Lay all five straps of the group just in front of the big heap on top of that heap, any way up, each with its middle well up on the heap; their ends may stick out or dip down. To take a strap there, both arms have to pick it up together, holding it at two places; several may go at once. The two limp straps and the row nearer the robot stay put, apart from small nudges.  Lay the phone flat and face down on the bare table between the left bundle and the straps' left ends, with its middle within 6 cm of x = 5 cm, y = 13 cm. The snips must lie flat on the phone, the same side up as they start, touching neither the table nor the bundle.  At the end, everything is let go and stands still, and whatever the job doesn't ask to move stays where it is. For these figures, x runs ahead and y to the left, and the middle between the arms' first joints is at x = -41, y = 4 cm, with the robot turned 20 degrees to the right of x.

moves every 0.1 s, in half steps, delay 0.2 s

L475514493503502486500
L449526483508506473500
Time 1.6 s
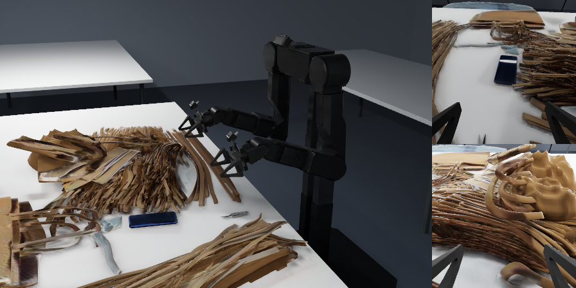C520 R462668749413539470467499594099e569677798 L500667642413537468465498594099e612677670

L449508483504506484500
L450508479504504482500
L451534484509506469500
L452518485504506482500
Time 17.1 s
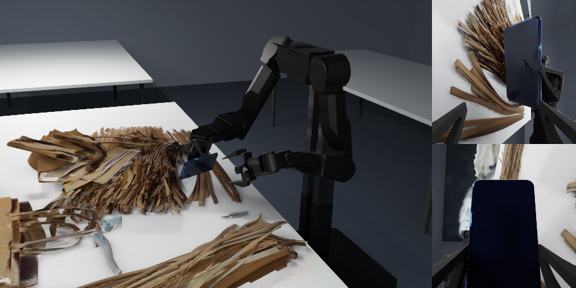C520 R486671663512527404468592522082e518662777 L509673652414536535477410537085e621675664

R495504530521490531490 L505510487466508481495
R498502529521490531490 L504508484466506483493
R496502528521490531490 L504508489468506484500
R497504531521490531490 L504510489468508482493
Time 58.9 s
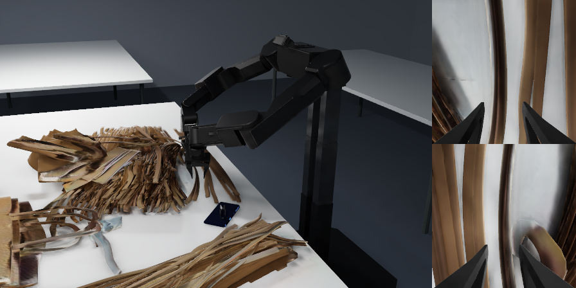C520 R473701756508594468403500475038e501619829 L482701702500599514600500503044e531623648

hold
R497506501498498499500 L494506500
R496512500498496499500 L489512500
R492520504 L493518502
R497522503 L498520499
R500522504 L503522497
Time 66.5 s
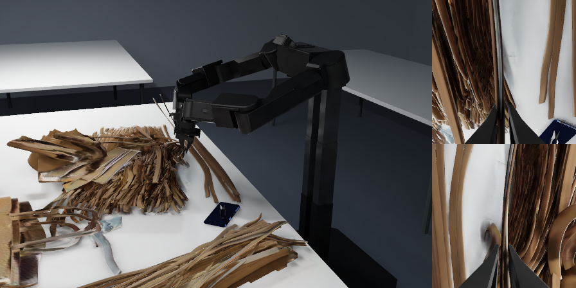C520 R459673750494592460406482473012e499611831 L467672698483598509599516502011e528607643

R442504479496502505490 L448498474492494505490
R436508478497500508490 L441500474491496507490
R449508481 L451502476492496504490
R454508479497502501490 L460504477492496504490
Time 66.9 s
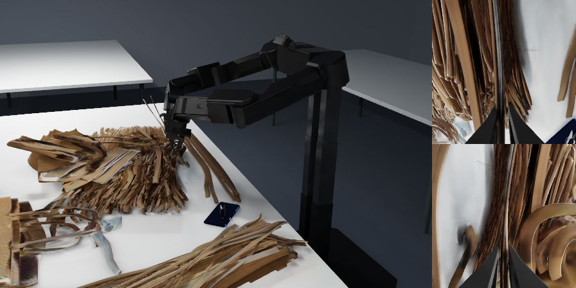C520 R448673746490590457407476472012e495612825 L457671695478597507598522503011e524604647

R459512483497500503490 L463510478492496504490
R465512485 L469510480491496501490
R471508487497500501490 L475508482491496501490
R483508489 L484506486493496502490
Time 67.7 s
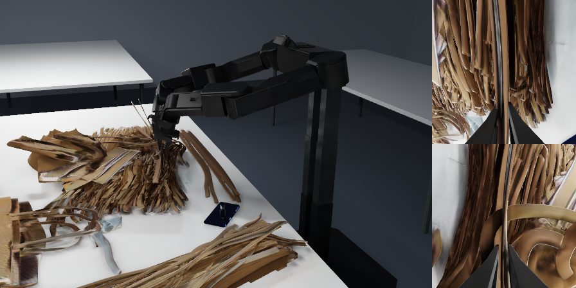C520 R436675742486588454408471472012e490612816 L446671691473596504596527505010e520599656

R503526497 L503528492494498498490
R503526497 L505530493494500498490
R504530500 L505532493494500498490
R507526498 L507530492493498495490
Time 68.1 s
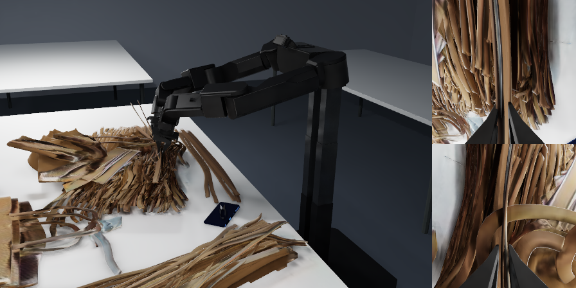C520 R435676741486587454409470472012e490612815 L445672690472596504596527505010e520599657

R507524498 L507526492493498495490
R510522497 L507522492495500496490
R510522497 L509522493495500496490
R510522497 L509522493495500496490
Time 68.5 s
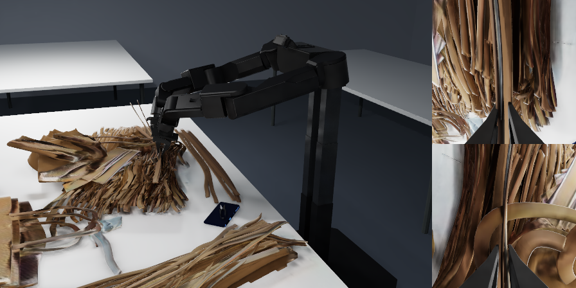C520 R434677742485587454409470472011e490612815 L444673691472596503596528505010e519599658

R510522497 L509520493495500496490
R510520497 L507520492495500496490
R510520497 L507520492495500496490
R510520497 L507520492494500498490
R510520497 L507520492492500497490
R510520497 L509520493492500497490
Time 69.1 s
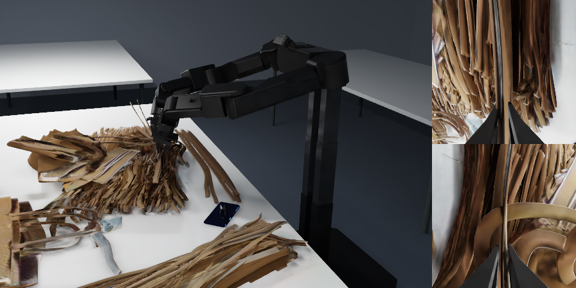C520 R434677742485587454409470472011e490612815 L445673690473596504596527505010e519599658

R510520497 L507520492494500498490
R509522499 L508520495
R509520499 L508520495495500496490
R509516499 L506516496
R506512500 L505510498496500499490
R504506500501500498490 L503506499498500499490
R503502499 L502504501
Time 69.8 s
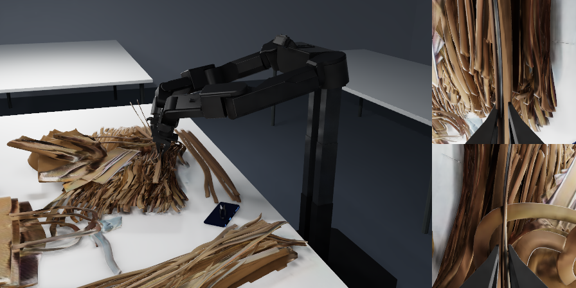C520 R434677741485587454409470472011e490612814 L445673690473596503596527505010e519600658

R503504499 L502508501
R503506499 L503508499
R503506499500500500514 L501506498500500500514
R503506499 L500506500
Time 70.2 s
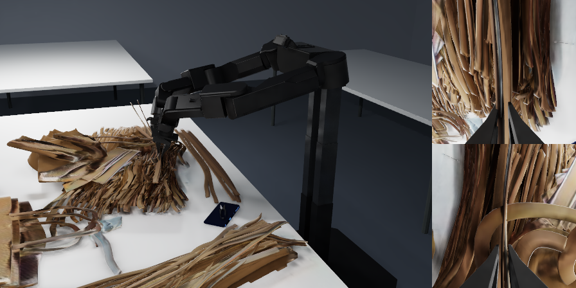C520 R434677742485588454409470472011e490612815 L445673690473596503596527505010e519600658

R503504499500500500505 L501506498498500499506
R508502479 L500504517
R509498469496494499504 L500500528502506501504
R507498475496496499505 L499498525502504501505
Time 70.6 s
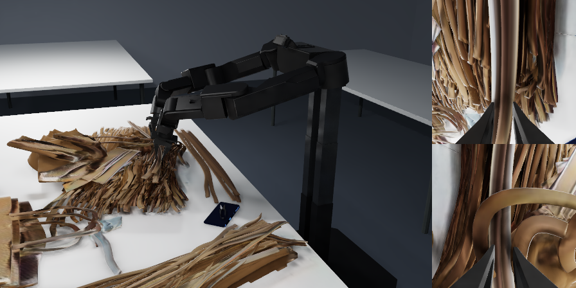C520 R433677745484588456408470474020e490612816 L444674686473596501596527508020e520600657

R505498481498496499510 L498498516500502500509
R502498484498498499507 L498496510501502498507
R502484484498498499507 L497484508502502501507
R502470482 L497472503
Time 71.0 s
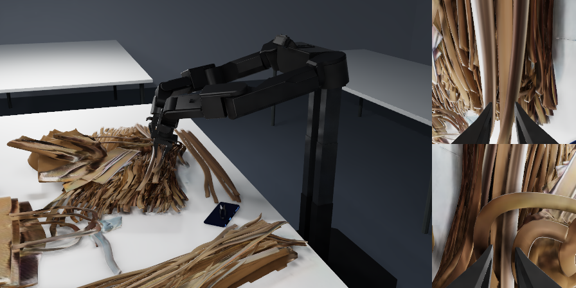C520 R433677744485588455408471473027e490612815 L444674689473596502596527506027e519599658

R501458481497498501506 L498466506502500501505
R502454484497496503505 L500464506
R527452497497496503510 L519466501504500501506
R546448515497498503508 L543470499504502501505
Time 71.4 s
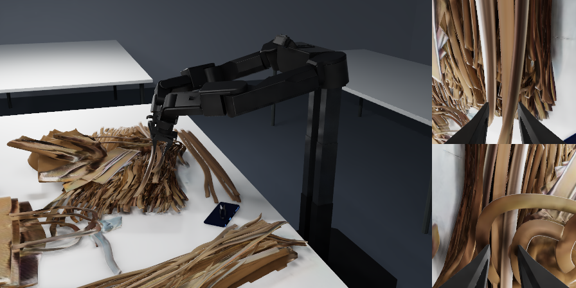C520 R434675744486589457408473473034e490611816 L444670689473596500596527505034e520598657

R548458526496496505500 L548480498504504501500
R559472526497496501508 L559488509506504500506
R568476517498496499508 L567490516507506498506
R563472515497494501505 L565488513507508498500
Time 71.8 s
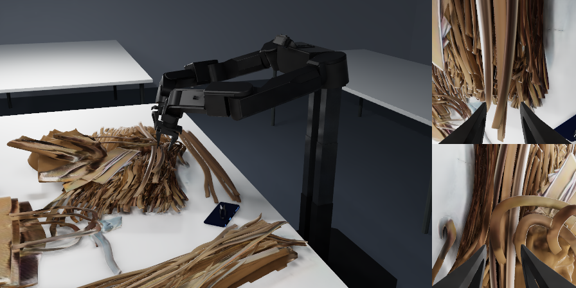C520 R441665748485588456408471474044e494608825 L450663686472596498596528507040e524598647

R545478512 L545490506504504500500
R523490500 L538492508504504500506
R514498492 L539494510504502500506
R510502491 L538494506
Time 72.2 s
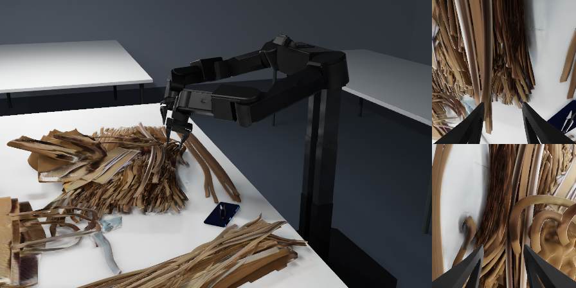C520 R449661752485588455408471473049e499606833 L460661686472596500596528505046e529600638

R509500493 L534496506505502498500
R509500493 L527498508505502498500
R509500493 L521498506
R507502494 L522500504
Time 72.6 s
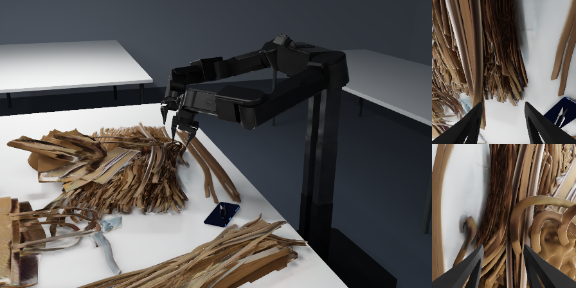C520 R450661752485588455408471472049e499606833 L465659686472596500596528505050e532601634

R504500495 L522500504
L522500504
L519500505
L513502505e505490491
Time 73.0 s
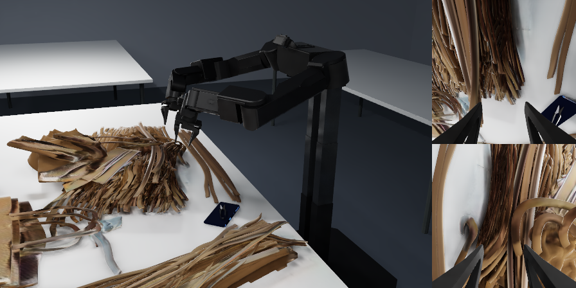C520 R450661751486588455408471472049e499607833 L468658686472596500596528505050e533601632

L509502505e502490494
L507502498
L504496501
L502496501
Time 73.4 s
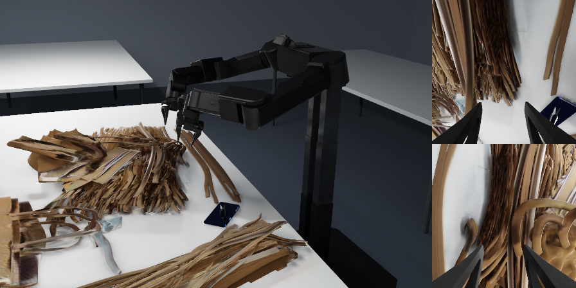C520 R450661751486588455408471472049e499607833 L470659687473596501596527505050e534600631

L504496501
L502496501
hold
hold
hold
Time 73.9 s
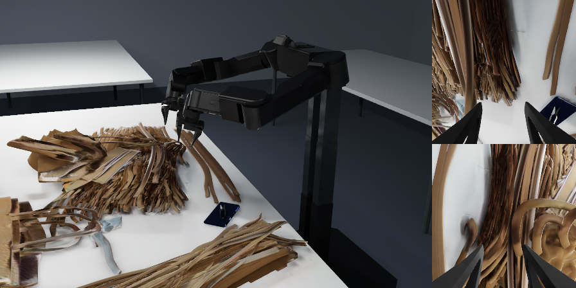C520 R450661751486588455408471472049e499607833 L470659687473596502596527505050e534600631

hold
hold
hold
hold
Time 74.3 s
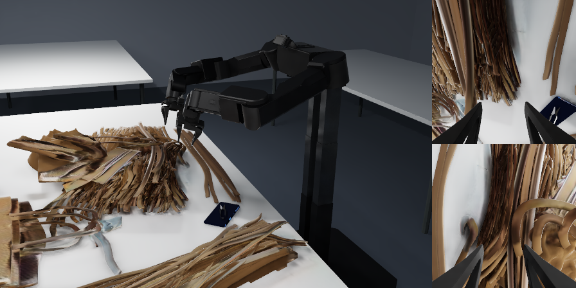C520 R451661751486588455408471472049e499607833 L470659687473596502596527505050e534600631

hold
hold
hold
hold
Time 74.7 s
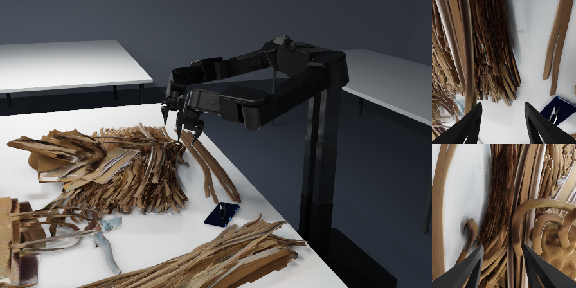C520 R451661751486588455408471472049e499607833 L470659687473596502596527505050e534600631

hold
hold
hold
hold
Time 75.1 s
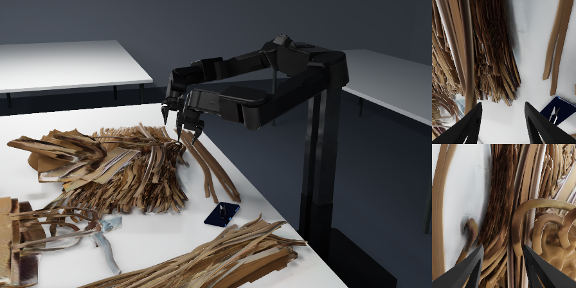C520 R451661751486588455408471472049e499607833 L470659687473596502596527505050e534600631

done
